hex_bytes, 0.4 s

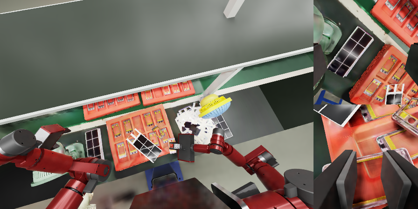R 100 823 -10, -67 74 6, 8 0 100, 22. L -460 605 29, -8 96 26, 57 -17 81, 78. Camera 904, 0 95 31, 100 0 0

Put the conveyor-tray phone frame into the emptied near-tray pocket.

7D47FC83680080080080B80080080080080080000B
